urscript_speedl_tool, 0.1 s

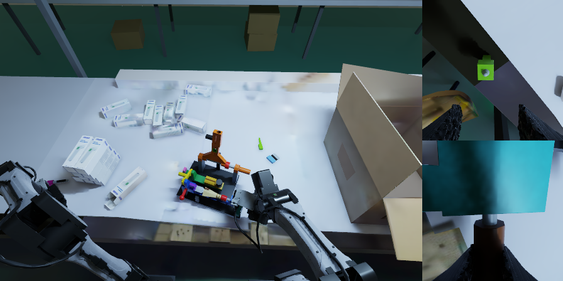R 153 783 303, -9 95 30, 32 -25 91, 20. L -549 751 286, 0 100 1, 68 0 74, 46. Camera 872, -1 78 62, 100 1 0

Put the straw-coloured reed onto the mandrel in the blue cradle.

speedl(in_tool([0.000, 0.000, 0.000, 0.00, 0.00, 0.00]), a=5) # right
rq_move(214) # right
speedl(in_tool([-0.001, -0.011, 0.027, 0.02, -0.03, 0.03]), a=5) # left
rq_move(127) # left
